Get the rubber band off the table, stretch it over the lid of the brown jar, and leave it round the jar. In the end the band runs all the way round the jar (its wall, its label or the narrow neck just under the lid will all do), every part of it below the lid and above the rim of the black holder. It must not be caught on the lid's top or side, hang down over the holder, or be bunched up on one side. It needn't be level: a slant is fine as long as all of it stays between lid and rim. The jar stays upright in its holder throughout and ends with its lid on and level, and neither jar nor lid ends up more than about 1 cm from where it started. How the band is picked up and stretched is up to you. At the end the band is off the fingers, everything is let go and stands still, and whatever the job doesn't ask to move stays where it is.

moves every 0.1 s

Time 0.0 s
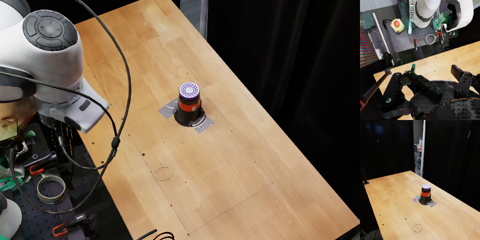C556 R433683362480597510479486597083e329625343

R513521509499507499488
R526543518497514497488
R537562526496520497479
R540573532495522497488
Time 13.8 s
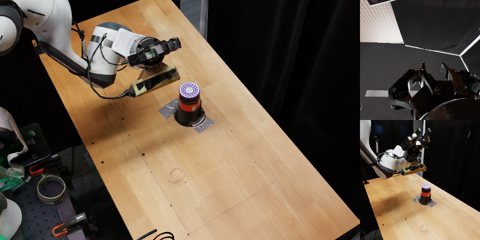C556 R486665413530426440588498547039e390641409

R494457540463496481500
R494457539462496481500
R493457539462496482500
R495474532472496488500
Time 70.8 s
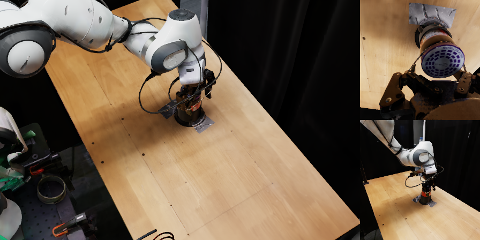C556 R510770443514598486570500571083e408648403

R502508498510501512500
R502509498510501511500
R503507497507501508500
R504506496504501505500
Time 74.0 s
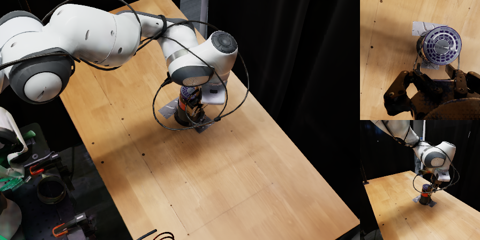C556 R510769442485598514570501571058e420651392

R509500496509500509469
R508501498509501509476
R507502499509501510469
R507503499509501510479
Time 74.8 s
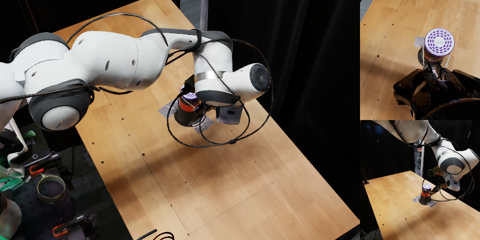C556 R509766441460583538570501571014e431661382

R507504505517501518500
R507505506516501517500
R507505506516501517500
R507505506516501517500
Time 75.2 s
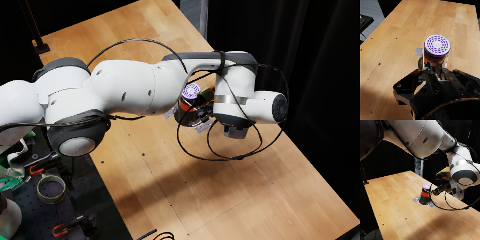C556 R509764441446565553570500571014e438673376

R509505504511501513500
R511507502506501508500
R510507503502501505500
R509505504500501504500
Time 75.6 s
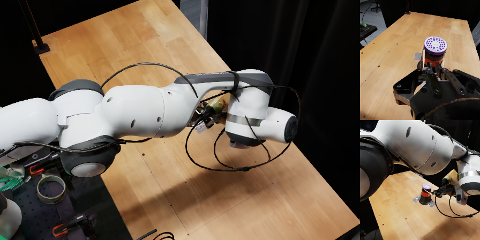C556 R511763440441554560569497572014e442686371

R508504503498501504500
R506505503498502505500
R500506507497501505500
R496507513497501505500
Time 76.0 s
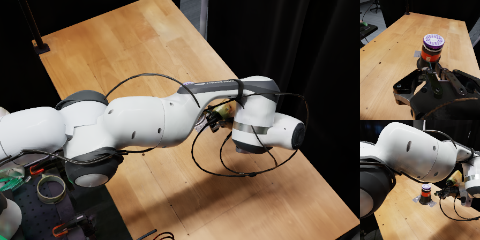C556 R515762436441553561570496571014e443692370

R493507516497501504500
R492506517496501504500
R491505517496501504500
R492505515496501504500
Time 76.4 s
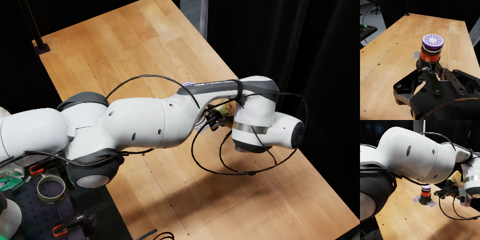C556 R514763439440553561570498571014e443695370

R494504511497500503500e499505506
R498503505
R500502499
R501502495e500499498
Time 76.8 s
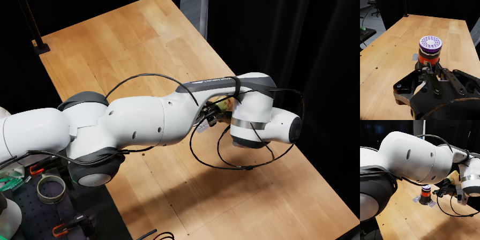C556 R513764442439552560571501571014e443697372

R500501494
R500499496e500495499
R500498497
R499499499e500494500
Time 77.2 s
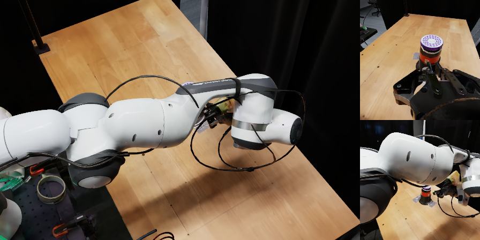C556 R513764440439553560570501571014e443697371

Re500494501
hold
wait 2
R502491498494500493513
R504481496487500487513
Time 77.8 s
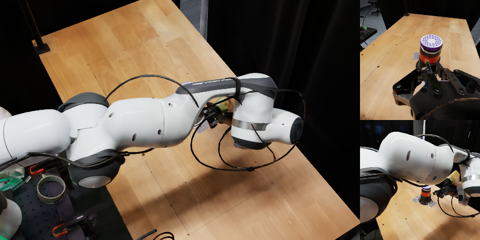C556 R514764441440554559571501571022e443694372

R506471493482500481523
R505461489478499477514
R498451488476499475527
R492445487475499475518
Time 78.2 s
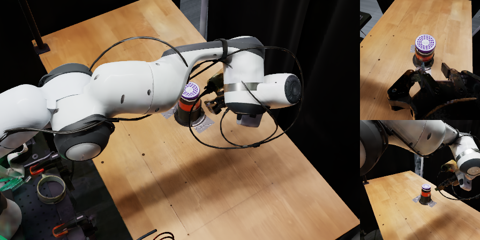C556 R518753442454576545570500571048e437674377

R487443487475501475525
R485442488476502475516
R485442488476502475529
R485443488477502475521
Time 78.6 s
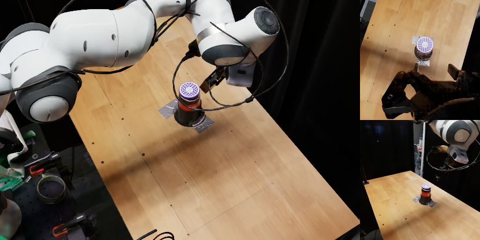C556 R517735442475594522570502572076e424652384

R487461488484502482511
R489479488492502490500
R494495486497502495500
R500503485499502497500
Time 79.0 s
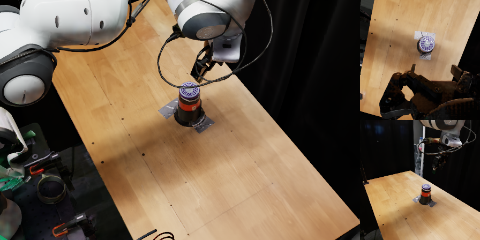C556 R514727441485598512570503571083e415642385

R502504488500501497500
R501501492
R499498495
R497497497
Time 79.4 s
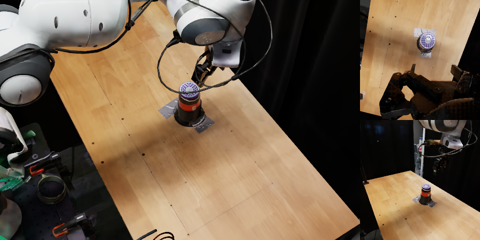C556 R515728439487598512571501570083e414641385

R497497499
R498499500
hold
R501502500
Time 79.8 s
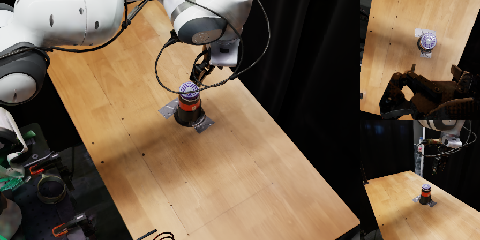C556 R514727439487598512571501571083e413640384

R502502500
R502501500
R502500501
R502500501
R502500501
R502500502
R502500502
R502500501
R502500501
R502500502
R502500502
R502501501
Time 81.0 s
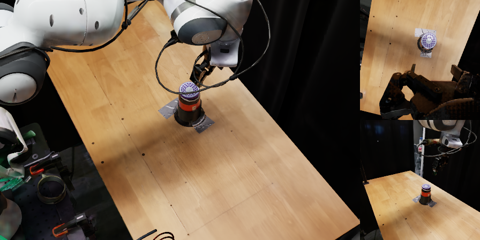C556 R514727439487598512570500571083e413640384

R501501501
R501502501
hold
hold
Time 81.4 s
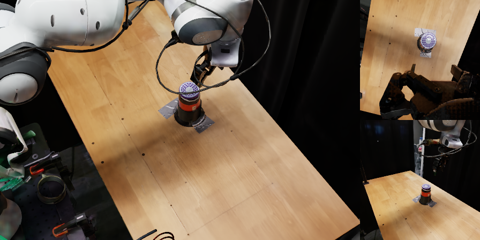C556 R515728439487599512570500571083e413640384

hold
hold
hold
hold
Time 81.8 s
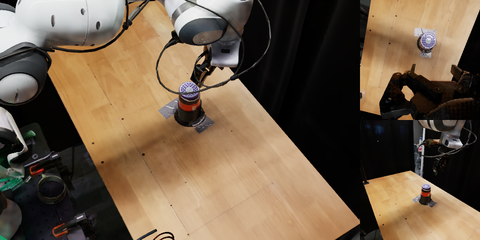C556 R515728439487599512570500571083e413640384

done
